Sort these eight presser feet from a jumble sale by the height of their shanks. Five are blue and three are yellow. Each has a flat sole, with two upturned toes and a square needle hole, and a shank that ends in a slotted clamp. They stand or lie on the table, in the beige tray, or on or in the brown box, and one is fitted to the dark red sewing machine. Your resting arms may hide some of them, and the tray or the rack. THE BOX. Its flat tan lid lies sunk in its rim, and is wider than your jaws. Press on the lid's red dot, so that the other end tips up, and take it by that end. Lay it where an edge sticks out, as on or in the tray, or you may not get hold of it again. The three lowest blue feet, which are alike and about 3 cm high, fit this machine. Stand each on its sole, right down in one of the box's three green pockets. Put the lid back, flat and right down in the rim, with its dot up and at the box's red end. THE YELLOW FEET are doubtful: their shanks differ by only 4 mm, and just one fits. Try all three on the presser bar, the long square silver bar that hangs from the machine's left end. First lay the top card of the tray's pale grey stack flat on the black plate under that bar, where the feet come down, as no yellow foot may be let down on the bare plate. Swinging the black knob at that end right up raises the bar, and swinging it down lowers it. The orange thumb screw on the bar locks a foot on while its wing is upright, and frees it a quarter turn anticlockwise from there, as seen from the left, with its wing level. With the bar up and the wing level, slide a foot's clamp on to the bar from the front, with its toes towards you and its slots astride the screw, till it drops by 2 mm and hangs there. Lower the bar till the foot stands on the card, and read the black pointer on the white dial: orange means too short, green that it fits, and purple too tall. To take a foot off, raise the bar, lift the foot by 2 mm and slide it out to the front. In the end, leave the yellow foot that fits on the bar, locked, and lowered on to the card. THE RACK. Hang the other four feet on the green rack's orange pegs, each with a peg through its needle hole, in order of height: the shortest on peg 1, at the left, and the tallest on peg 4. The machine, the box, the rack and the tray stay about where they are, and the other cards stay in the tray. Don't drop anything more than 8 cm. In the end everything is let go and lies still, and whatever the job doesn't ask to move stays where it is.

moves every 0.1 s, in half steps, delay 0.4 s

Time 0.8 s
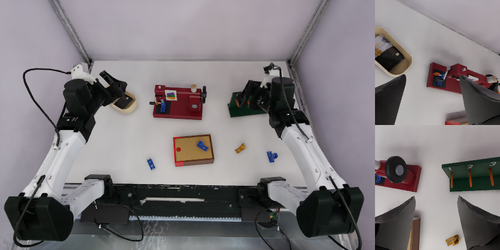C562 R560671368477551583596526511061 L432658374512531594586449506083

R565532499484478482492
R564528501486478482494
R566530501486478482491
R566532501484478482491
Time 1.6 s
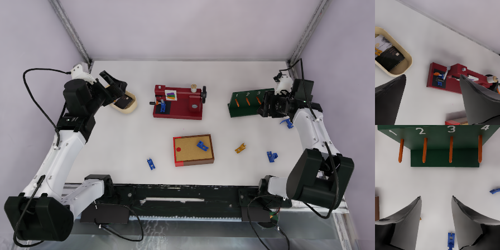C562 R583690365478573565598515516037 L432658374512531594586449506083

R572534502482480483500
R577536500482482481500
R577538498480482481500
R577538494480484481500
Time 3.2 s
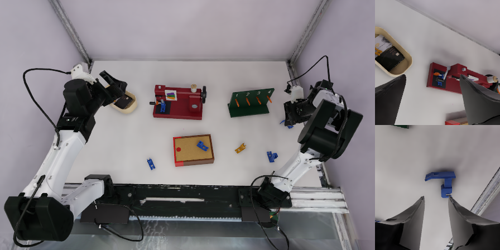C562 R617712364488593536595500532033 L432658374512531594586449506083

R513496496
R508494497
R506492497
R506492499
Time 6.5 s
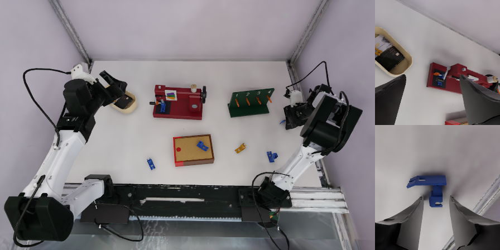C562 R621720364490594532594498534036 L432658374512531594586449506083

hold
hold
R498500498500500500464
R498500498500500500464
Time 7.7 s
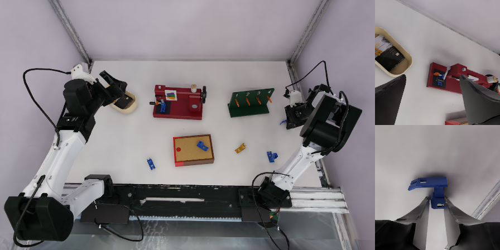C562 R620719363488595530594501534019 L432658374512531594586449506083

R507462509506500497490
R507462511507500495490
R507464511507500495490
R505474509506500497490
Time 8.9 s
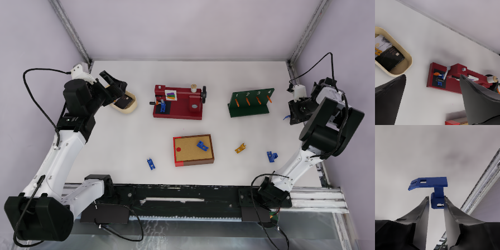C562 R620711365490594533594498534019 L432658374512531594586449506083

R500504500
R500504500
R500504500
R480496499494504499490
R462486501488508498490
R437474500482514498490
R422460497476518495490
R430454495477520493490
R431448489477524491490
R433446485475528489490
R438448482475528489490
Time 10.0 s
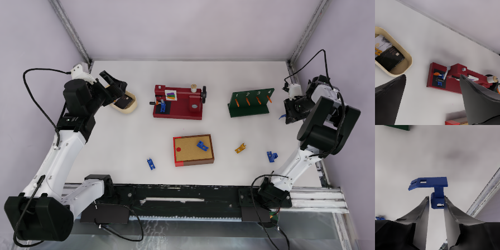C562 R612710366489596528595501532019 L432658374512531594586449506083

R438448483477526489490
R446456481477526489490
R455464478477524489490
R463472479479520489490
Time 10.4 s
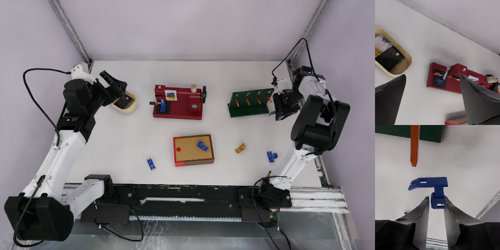C562 R600704367493598518597502525018 L432658374512531594586449506083

R481486477483516492490
R488498486483512492490
R493502493485510492490
R494502503487508492490
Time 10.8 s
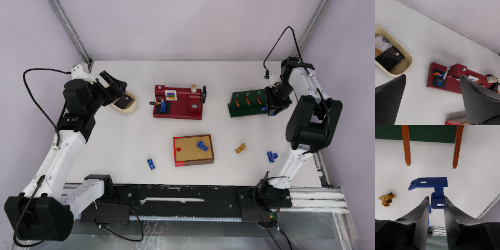C562 R590697368496599513599501516018 L432658374512531594586449506083

R494502501489504492490
R498502500491504493490
R502504502493502493490
R503506506493502493490
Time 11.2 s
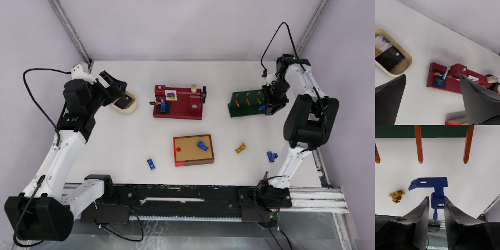C562 R588696369497600509599502512018 L432658374512531594586449506083

R503506508493502493490
R504506503493500493490
R504504497493500493490
R505502493495500491490
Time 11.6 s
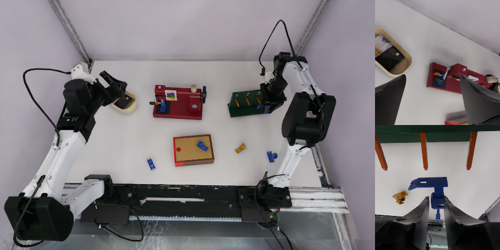C562 R587696370497600508599502510018 L432658374512531594586449506083

R505502493495500491490
R505502493495500491490
R507502493495500493490
R505502493495500493490
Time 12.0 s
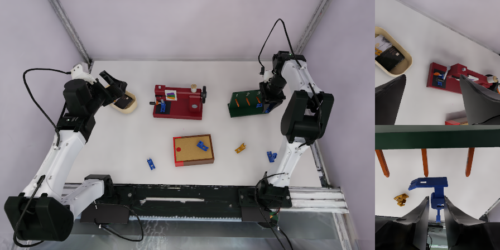C562 R586696372497600507599502510018 L432658374512531594586449506083

R505502495497500496490
R503502496
hold
hold
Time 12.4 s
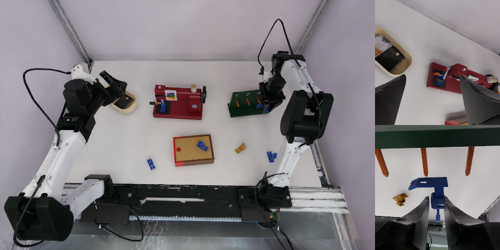C562 R587696371499600506599500510018 L432658374512531594586449506083

hold
hold
R500502502
R499502506
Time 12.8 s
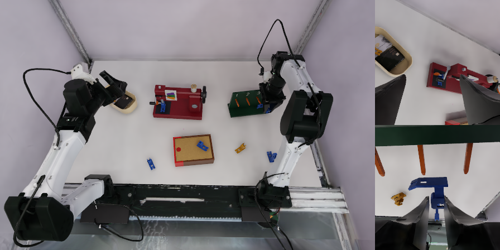C562 R587696371501600505599498510018 L432658374512531594586449506083

R501502508
R500500512498500500490
R500496512
R500496512
R501496506
R499496504
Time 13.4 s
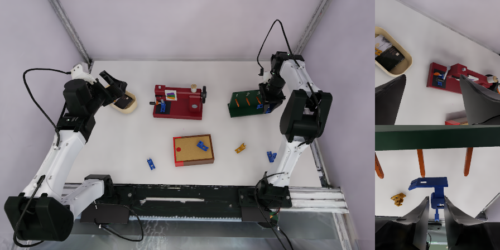C562 R587697371501600504599499510018 L432658374512531594586449506083

R500496502
R500496502
R502496502
R502496502
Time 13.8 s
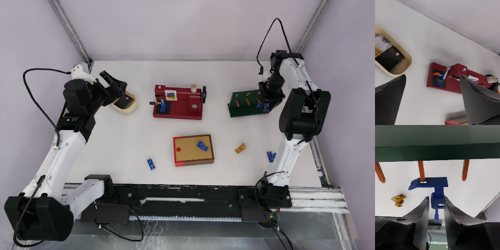C562 R587697373501600504599499510018 L432658374512531594586449506083

R502496502
hold
hold
hold
hold
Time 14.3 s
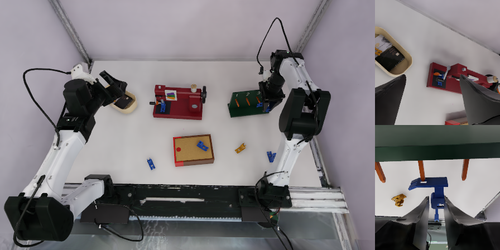C562 R587697373501600504599499510018 L432658374512531594586449506083

R500500502
hold
R499500504
R499502504
R499502504
R499502504
R497502506
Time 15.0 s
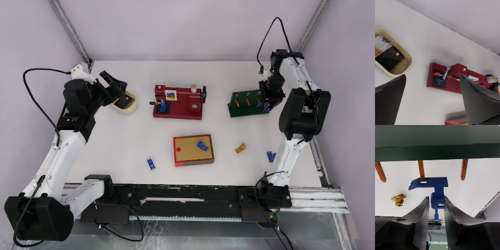C562 R587696373501600504599498510018 L432658374512531594586449506083

R497502508
R497504508
R497504508
R497504504
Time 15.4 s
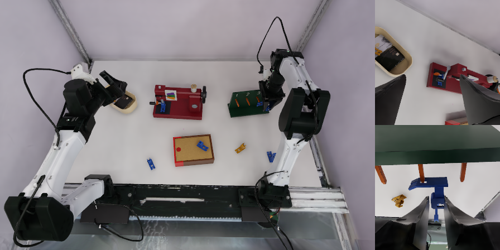C562 R587697374501600504599498510018 L432658374512531594586449506083

hold
hold
hold
R497502506
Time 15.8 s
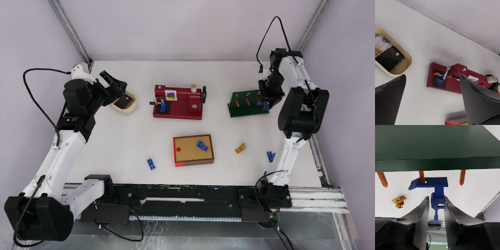C562 R587697375501600504599498510018 L432658374512531594586449506083

R496504514
R498504518
R497506520
R498504512
R497502504
R498500500500500500514
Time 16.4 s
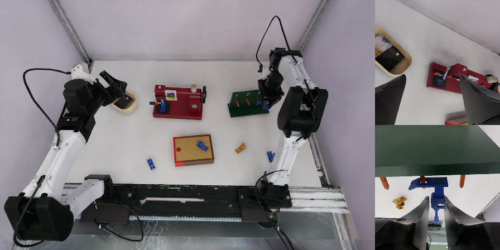C562 R587697377501600504599498510018 L432658374512531594586449506083

R498500498500500500510
R500500498500500500509
hold
hold
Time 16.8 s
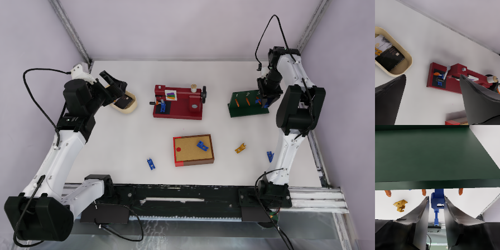C562 R587698379501600504599498510018 L432658374512531594586449506083

hold
R503482492
R504464488
R505442475
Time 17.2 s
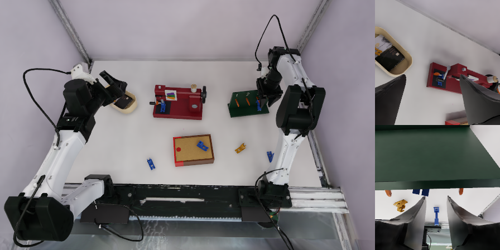C562 R587698379501600504599498510028 L432658374512531594586449506083

R508422469
R509414461
R510410457
R509430467
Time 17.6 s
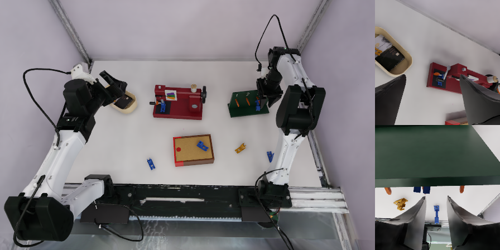C562 R587697378501600502599499510028 L432658374512531594586449506083

R509452477
R510472487
R511482493
R511482495
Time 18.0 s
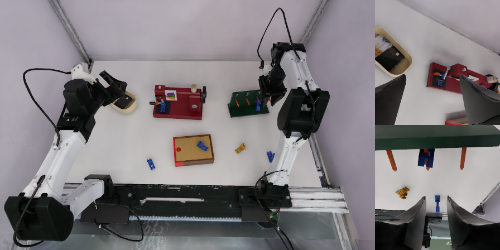C562 R586687373501600503599499510028 L432658374512531594586449506083

R512482498
R510484499
R506484499
R502488500
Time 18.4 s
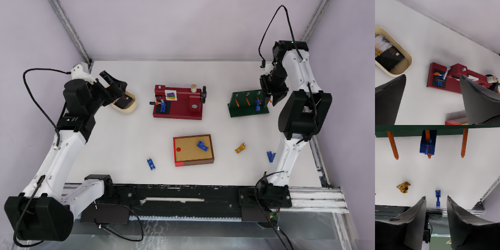C562 R586686372501600502599499510028 L432658374512531594586449506083

R500494500
hold
R500504500
R500504500
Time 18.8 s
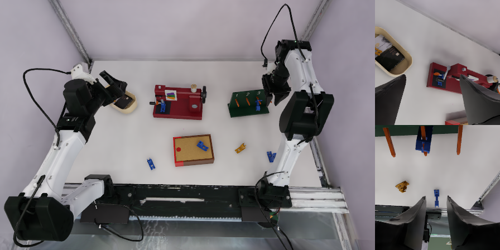C562 R587684371501600504599499510028 L432658374512531594586449506083

R500504500
R500504500
R500504502
R500504500
R500504500
R500504500
hold
R500514482
R501522462
R503534436
R506532428502500498500
R508528439506498499500
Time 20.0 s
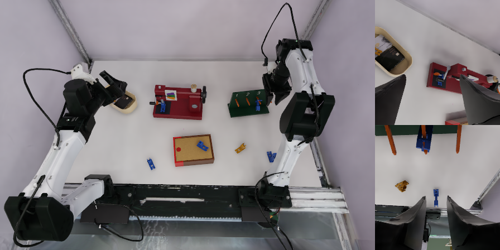C562 R587683371501600504599498511028 L432658374512531594586449506083

R508532443506498499505
R508538441506498499505
R508542441
R508540439504496499500
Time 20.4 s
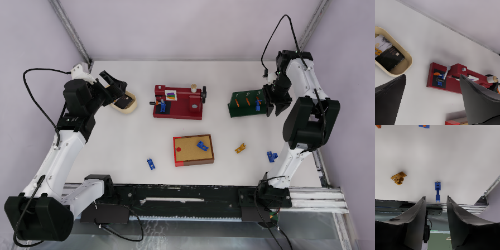C562 R588688357501600499599499510028 L432658374512531594586449506083

R508540439504496499500
R508540443504496499500
R506540442
R507536450
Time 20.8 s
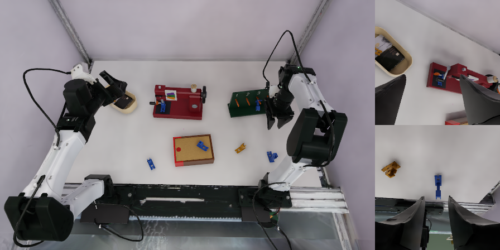C562 R589693346501600499599499510032 L432658374512531594586449506083

R506534456502496498500
R507530465
R506526473
R505524476
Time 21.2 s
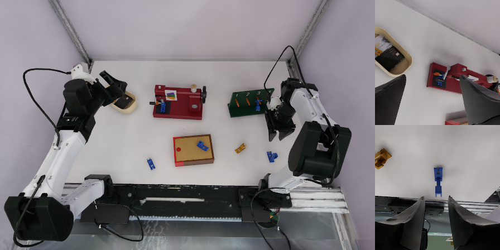C562 R589698335501600499599499511032 L432658374512531594586449506083

R503520478
R503518480
R502518482
R502518482
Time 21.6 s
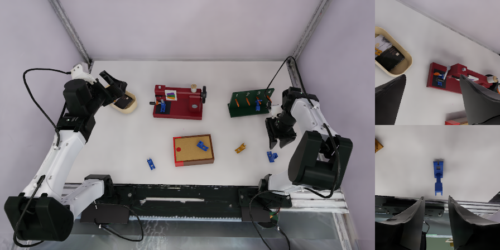C562 R590701330501600500599499512032 L432658374512531594586449506083

R502518482
R502516484
R501514490
R501512494
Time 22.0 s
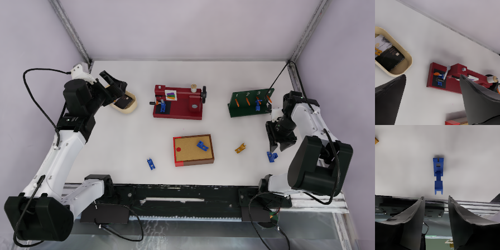C562 R590702327501600501599499512032 L432658374512531594586449506083

R501512496
R501512496
R501512494
R501510496
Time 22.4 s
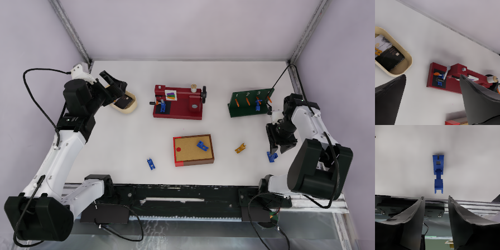C562 R590703326501600501599499512032 L432658374512531594586449506083

R500506498
hold
hold
hold
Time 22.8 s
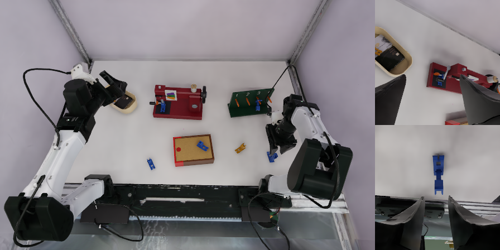C562 R590704325501600500599499512032 L432658374512531594586449506083

hold
hold
R502514498496500499500
R503524496
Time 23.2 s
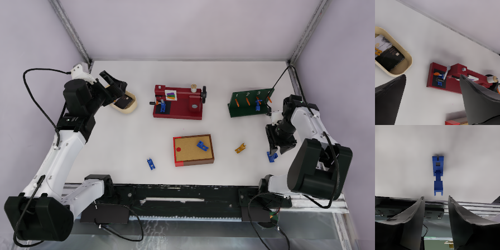C562 R590704325502600501599498512032 L432658374512531594586449506083

R503530496
R503528496
R504522501
R504520503
R504520503
R502520500
R502518500
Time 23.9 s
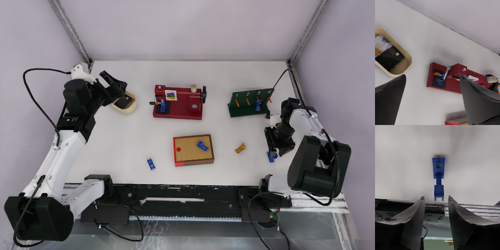C562 R590708324502600499599499512032 L432658374512531594586449506083

R502512502
R502508502
R502504502
hold
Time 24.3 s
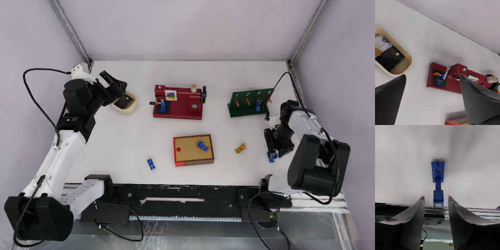C562 R590711323502600499599498512032 L432658374512531594586449506083

hold
hold
R500502500498500500468
R500502500498500500468
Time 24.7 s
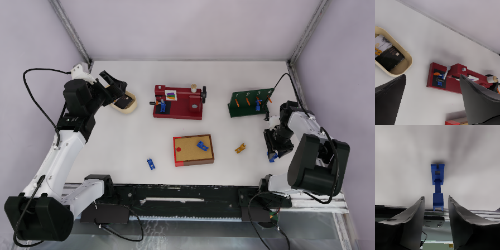C562 R591712324502600500599498513032 L432658374512531594586449506083

R500482500500500500480
R500464500500500500487
R500446502500500500487
R501432504502500500487
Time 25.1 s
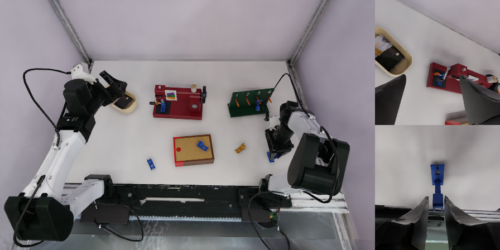C562 R591712324502600499599498512014 L432658374512531594586449506083

R501442504
R498458498
R497474494
R497480496
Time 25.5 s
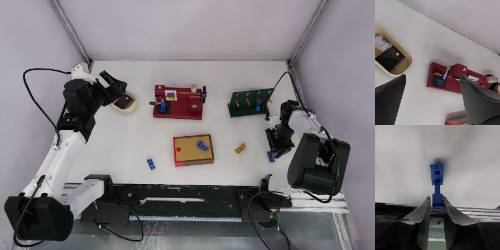C562 R591708325502600499599498512014 L432658374512531594586449506083

R500480502
R499480504
R499482504
R500488502
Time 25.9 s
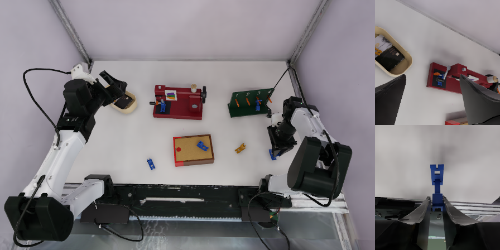C562 R591706324502600498599498512014 L432658374512531594586449506083

R500494500
hold
hold
hold
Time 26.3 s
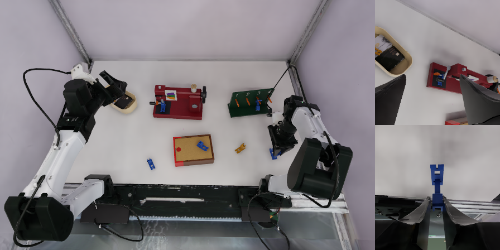C562 R591703324502600500599498512014 L432658374512531594586449506083

hold
R502500514514500502490
R502498529526500503490
R504496545542500504490
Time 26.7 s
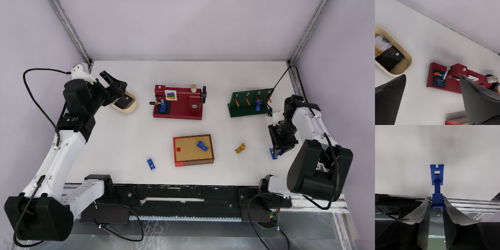C562 R591703324502600500599498513014 L432658374512531594586449506083

R504498557552498505490
R502504561555498508490
R501508565557496510490
R503508571559496510490
R502504577561494508490
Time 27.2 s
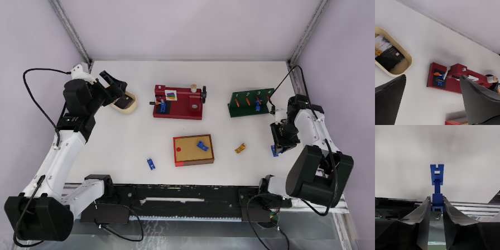C562 R592701328502599514599496511014 L432658374512531594586449506083

R503500581563494509490
R503494583566494507490
R505492585568494507490
R504486587570494505490
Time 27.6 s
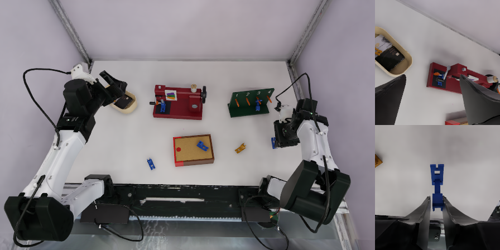C562 R593701334499593537600498509014 L432658374512531594586449506083

R504482589572494506490
R504478589572494506490
R504472589574494506490
R506466590576494506490
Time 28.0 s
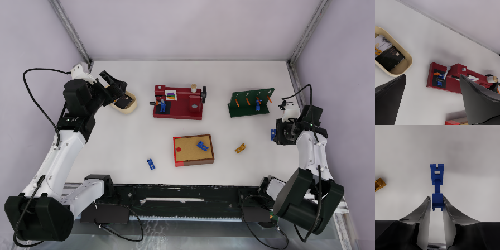C562 R594702342496581559600499508014 L432658374512531594586449506083

R506462590576494506490
R506460588574494506490
R503456571562494502490
R500452563553494499490
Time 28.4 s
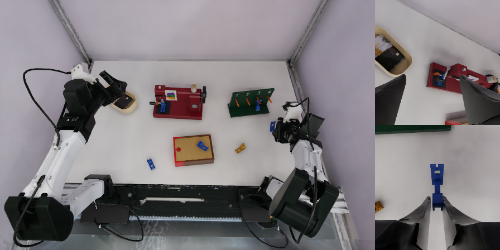C562 R596703350494562578600499508014 L432658374512531594586449506083

R496448556547494498490
R493458550538496499490
R489472535530496500490
R486476530524494499490
